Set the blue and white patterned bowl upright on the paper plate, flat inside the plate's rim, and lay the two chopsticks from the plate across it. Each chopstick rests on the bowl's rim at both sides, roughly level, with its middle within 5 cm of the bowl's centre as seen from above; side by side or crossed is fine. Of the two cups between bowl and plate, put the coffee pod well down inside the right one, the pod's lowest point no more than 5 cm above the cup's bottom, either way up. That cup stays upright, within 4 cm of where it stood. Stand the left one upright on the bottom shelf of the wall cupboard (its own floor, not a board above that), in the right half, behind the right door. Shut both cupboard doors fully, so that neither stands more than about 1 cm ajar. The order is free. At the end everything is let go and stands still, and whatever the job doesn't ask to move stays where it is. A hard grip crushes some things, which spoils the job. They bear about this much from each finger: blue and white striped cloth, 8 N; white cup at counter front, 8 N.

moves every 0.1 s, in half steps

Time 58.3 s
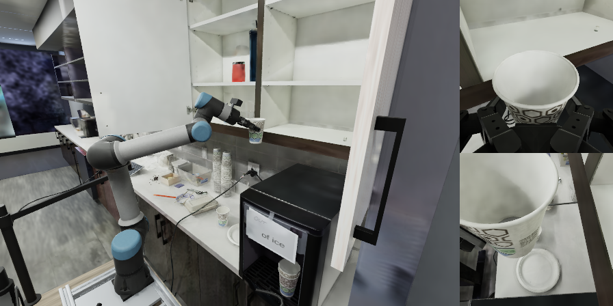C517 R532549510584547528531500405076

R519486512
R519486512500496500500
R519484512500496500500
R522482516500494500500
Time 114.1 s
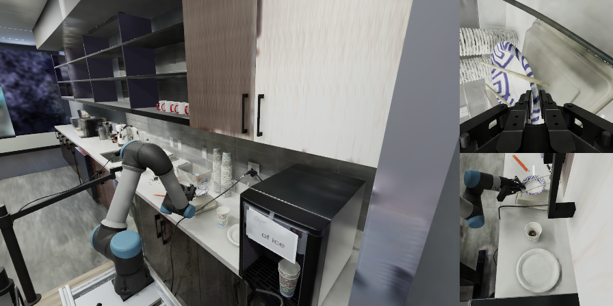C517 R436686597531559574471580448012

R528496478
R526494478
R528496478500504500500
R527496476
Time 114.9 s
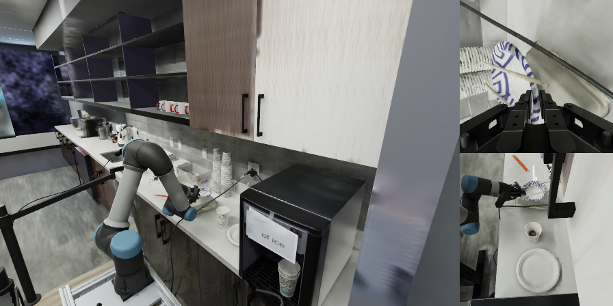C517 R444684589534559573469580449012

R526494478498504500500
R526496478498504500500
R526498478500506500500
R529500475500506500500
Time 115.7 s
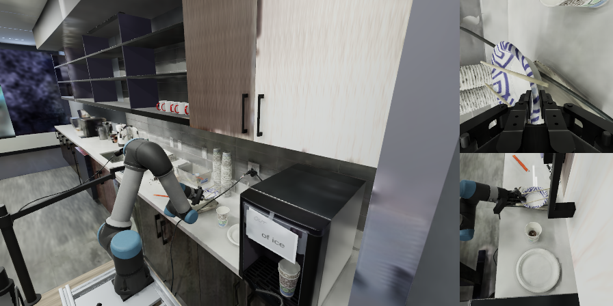C517 R453682581538559571466580451012

R526498478500506500500
R526498476
R527498476500506500500
R527500476500506500500
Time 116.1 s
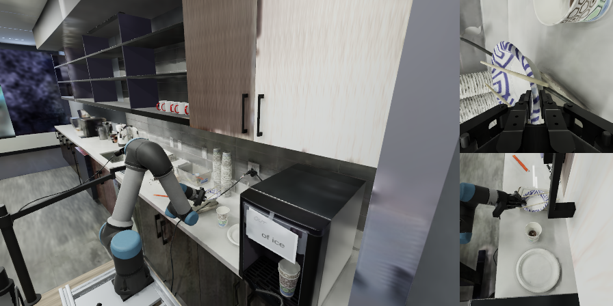C517 R457682577540559570465580452012

R527500476500506500500
R527500476500506500500
R529500473500506502500
R527500476500506502500
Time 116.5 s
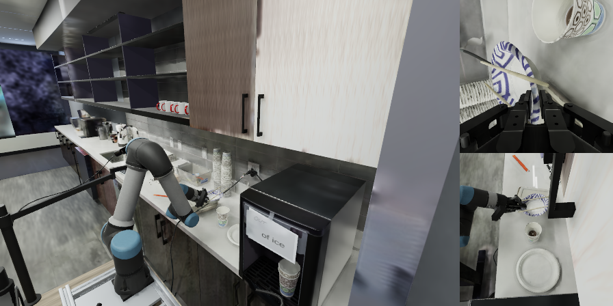C517 R462682573542559568463580453012

R526500476500506500500
R526500478
R527500476500506500500
R527500476500506502500
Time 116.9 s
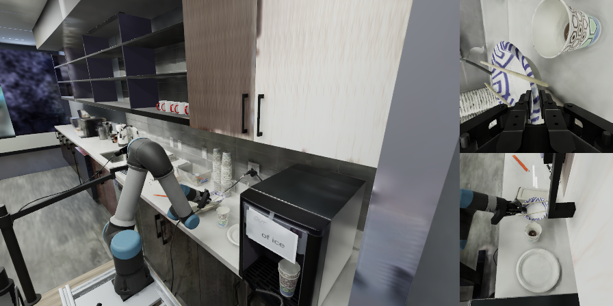C517 R466682569544559567462580454012

R527500474500508502500
R527500474500506500500
R527500474500506500500
R527500476500506500500
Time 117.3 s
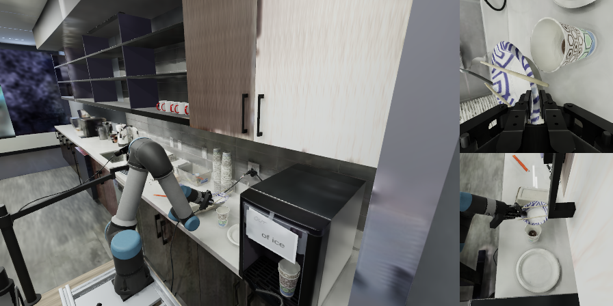C517 R470681565547559566460580456012

R526500478
R526502476498506500500
R526500476
R527500474500506500500
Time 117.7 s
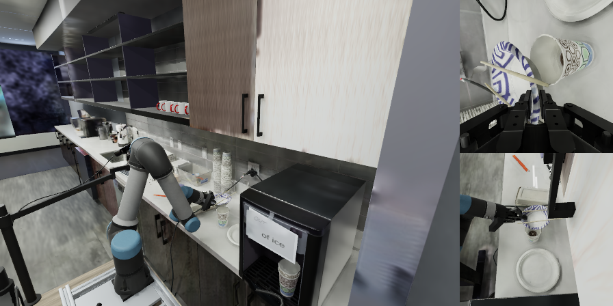C517 R475681561549559564459580457012

R527500476500506500500
R527502474500506502500
R526502476500506502500
R527502474500506502500
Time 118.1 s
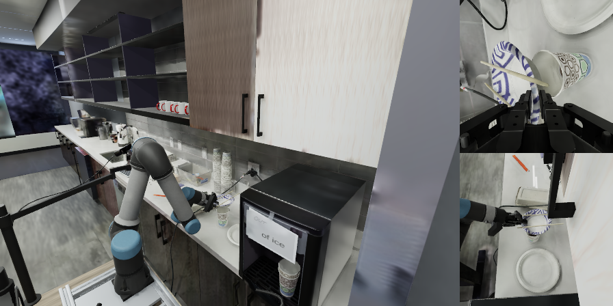C517 R479681557551559563457580458012

R524502476500506500500
R526502476500506500500
R526502476
R527502474498506500500
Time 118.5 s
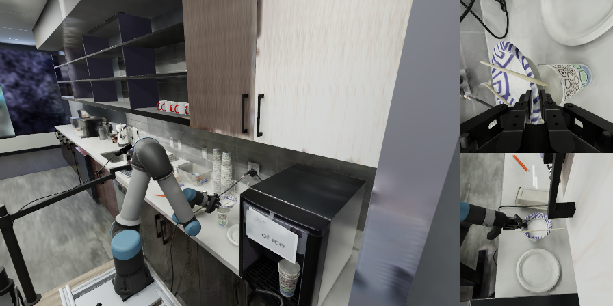C517 R483681553553559561457581460012

R527504474498506502500
R527502476500506502500
R527502476500506502500
R527502474500506500500
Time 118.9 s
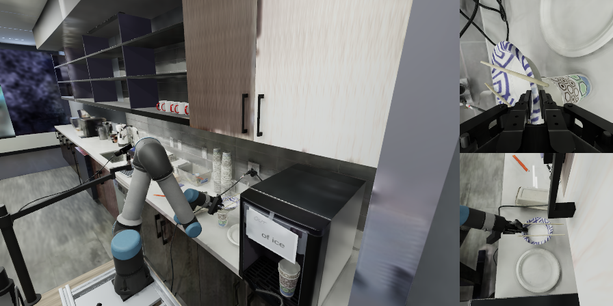C517 R488681549554559559455580461012

R524504476500506500500
R526506476
R526510476500506500500
R527512474
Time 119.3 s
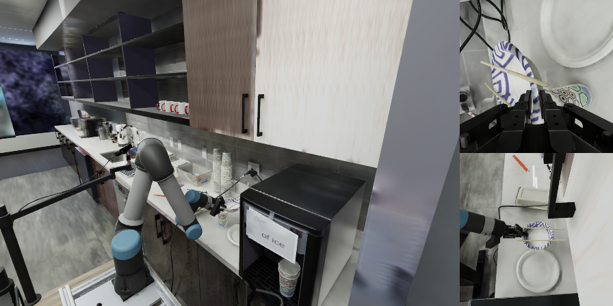C517 R492681545557559558454581463012

R524514476498506502500
R524516476
R524520476498504502500
R526522476
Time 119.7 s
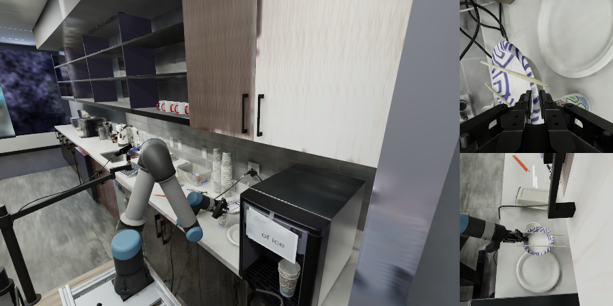C517 R496683541558559556453580463012

R522522479500504502500
R522522479
R521524481500504500500
R522528479
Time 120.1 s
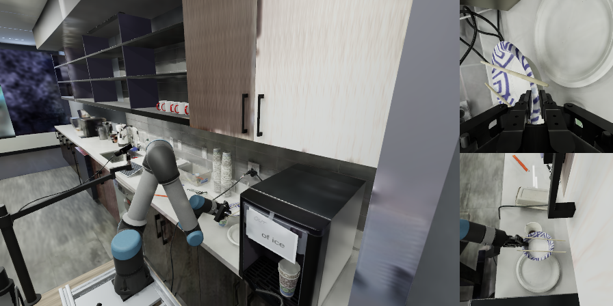C517 R499686538559559555453580464012

R521528481
R521526481500502502500
R519526484
R521528481
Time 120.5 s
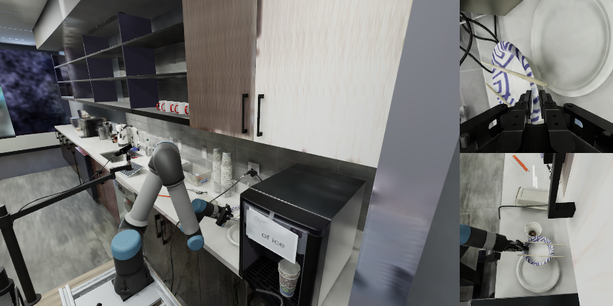C517 R502690535559559555452580464012

R521530481500504500500
R521530481
R521530481
R521528481
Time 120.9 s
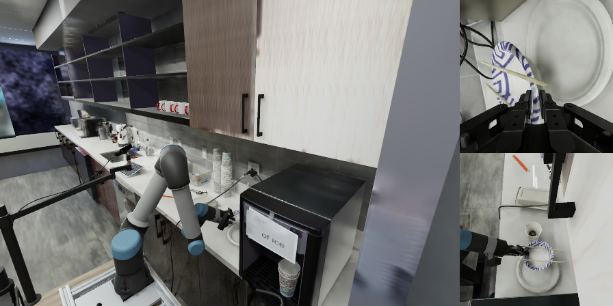C517 R505695532560559554452581465012

R519526484
R517524486
R517524486500502502500
R515522486
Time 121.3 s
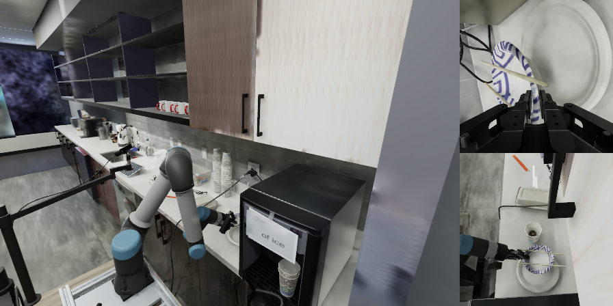C517 R508698530560559554452580465012

R514520487
R512518487
R512516489
R512516489500502500500
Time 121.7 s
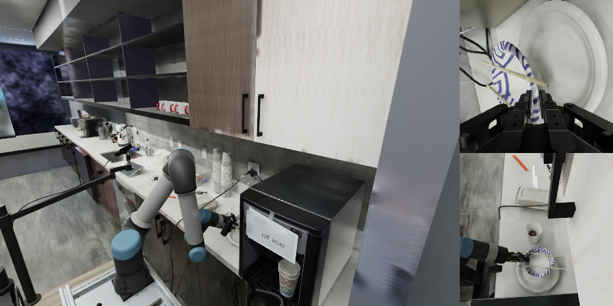C517 R509701528560559554452580466012

R510514492
R510514490
R509512492
R509514492
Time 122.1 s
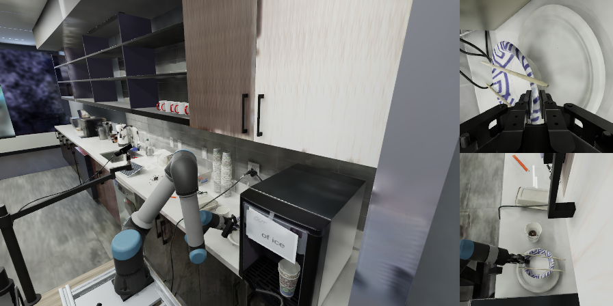C517 R511702527560559553452581466012

R507512494
R509512492
R507510492
R507510492500502502500
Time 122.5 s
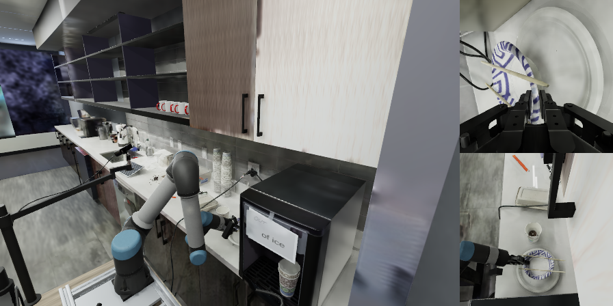C517 R511703527560559553452581466012

R505508495
R507510494
R507510494
R507510492
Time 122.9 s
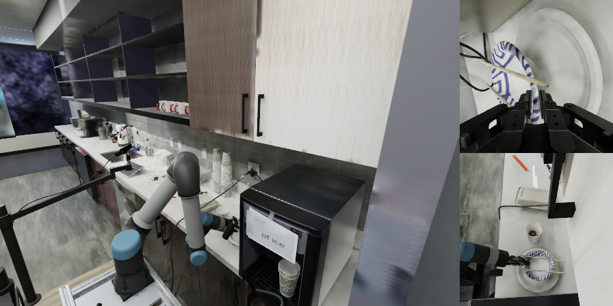C517 R512704526560559553451580466012

R505508493
R505510493
R505510495
R507510494
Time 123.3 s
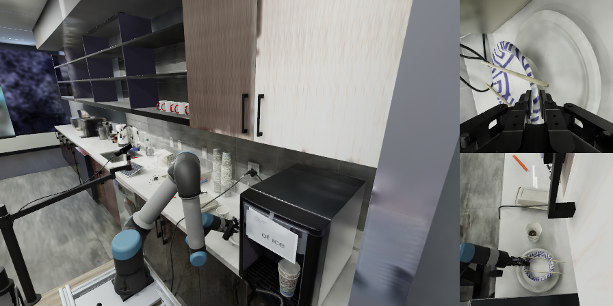C517 R512705526561559553451580466012

R507510494
R505510495
R503508495
R503506495
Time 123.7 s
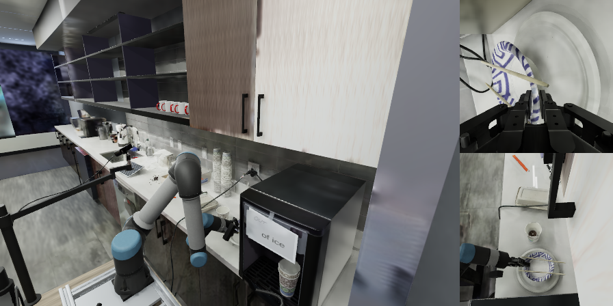C517 R513705526561559553451580466012

R503506495
R503506497
R502504498
hold
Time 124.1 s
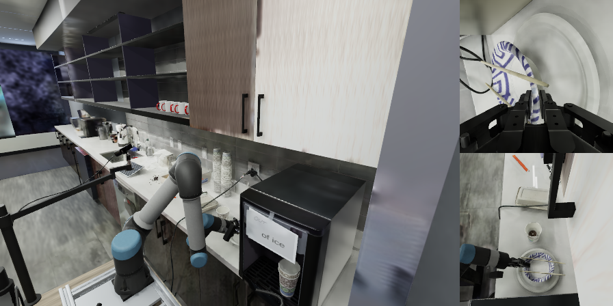C517 R513706525560559553451580466012

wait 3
R500512500
R500524500498502500500
R500532500
R500532502
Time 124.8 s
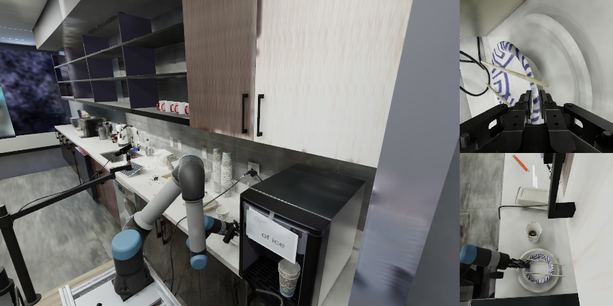C517 R513710525561560552450580466012

R500524502
R500518502497500505500
R500514502494500510500
R501512504491500514500
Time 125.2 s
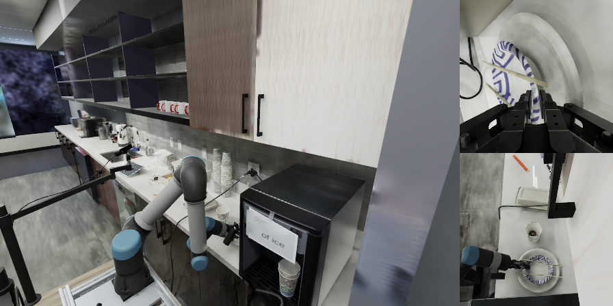C517 R513714525558564550447577464012

R501508504489498515500
R501504504490498512500
R501500504493498508500
R501496506498500502506
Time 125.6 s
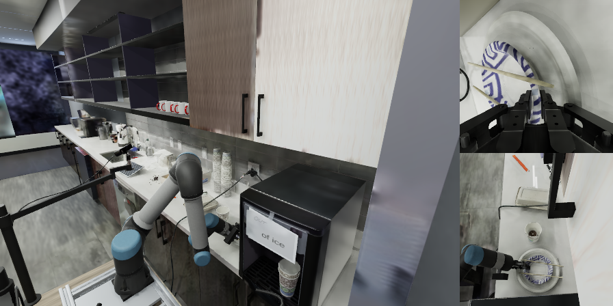C517 R513716525553571547441570460012

R501494504500500500506
R496486499500500498506
R488480492
R483472489
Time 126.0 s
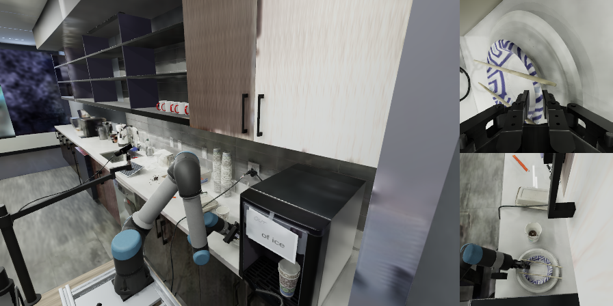C517 R512714524553571547441570460018

R483472487
R484472485
R484472485
R484472485
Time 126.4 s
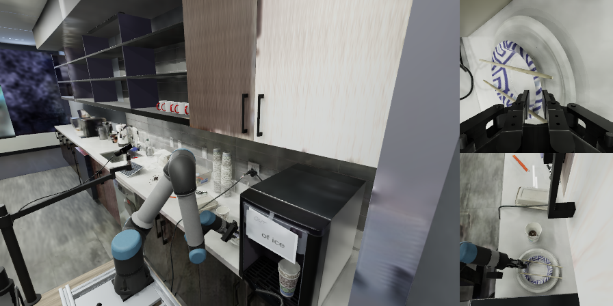C517 R509710521553571547441570460018

R483470485
R483472485
R485474487
R487476488500500500540
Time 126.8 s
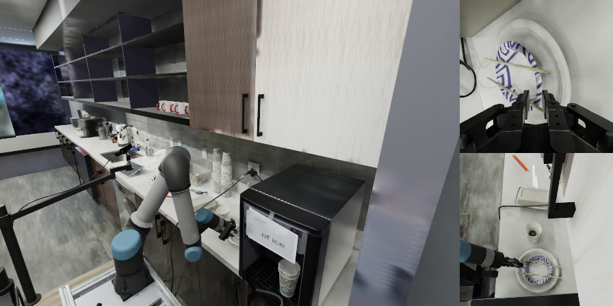C517 R506706519553571547441570460018

R487472488500500500540
R487468488500500500540
R488468490500500500540
R490468490500500500540
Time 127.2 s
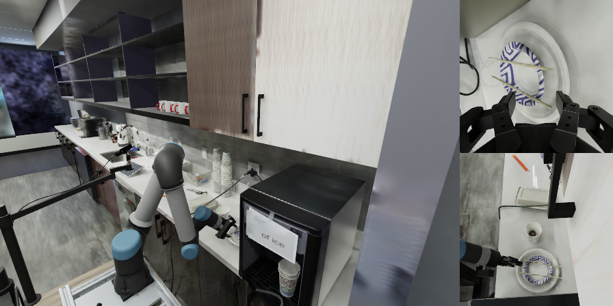C517 R504701517553571547441570460059

R488468490502500498532
R487466488502500498520
R488466490500500498509
R490466490
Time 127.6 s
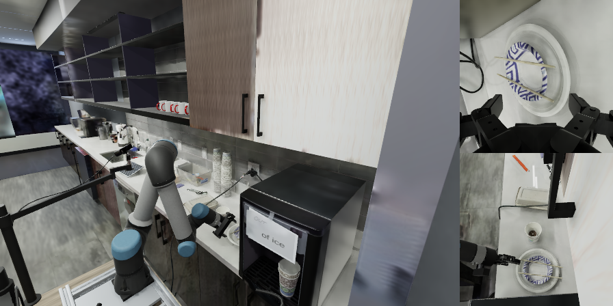C517 R502695515553571547441571460085

R490472492
R490472490
R490470492
R488466490
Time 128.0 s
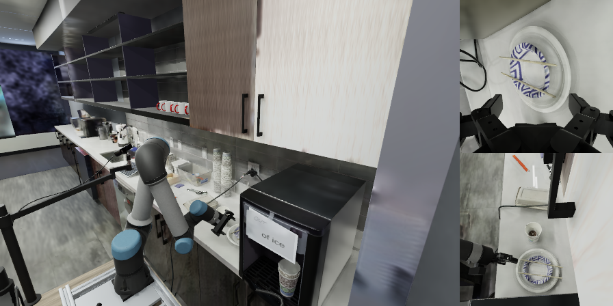C517 R500690514553571547441571460085

R488468490
R488468490
R490468490
R488468490
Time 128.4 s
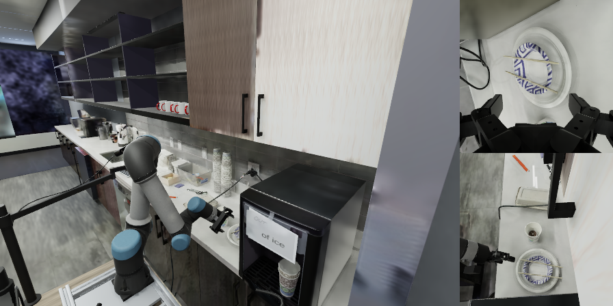C517 R498685512553571547441571460085

R490472490
R493482495
R498492498
hold
